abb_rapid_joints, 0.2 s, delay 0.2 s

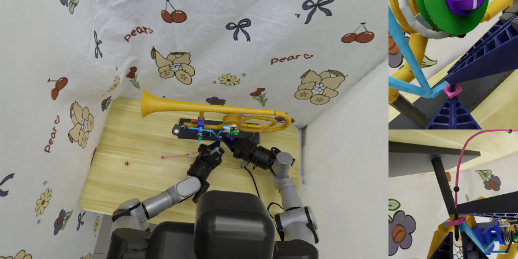R joints -37 -23 14 -45 -118 53 1, 515 -61 115, 47 83 -31, -78 55 29, 11. L joints -32 17 -55 -72 -68 28 10, 510 -39 93, 87 -45 -21, -50 -78 -38, 3. Camera 20 56 1292, 41 2 -91, 7 -100 1
T_ROB_R: MoveAbsJ [-37.2,-22.9,14.2,-45.4,-117.9,53.1,1.1], vmax, fine, tool0;
T_ROB_R: g_MoveTo 11.4;
T_ROB_L: MoveAbsJ [-31.6,17.4,-55.1,-72.2,-67.5,27.6,9.8], vmax, fine, tool0;
T_ROB_L: g_MoveTo 3.4;

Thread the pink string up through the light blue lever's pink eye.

T_ROB_R: MoveAbsJ [-38.0,-22.4,13.8,-43.3,-118.5,54.0,0.0], vmax, fine, tool0;
T_ROB_R: g_MoveTo 0.0;
T_ROB_L: g_MoveTo 0.0;
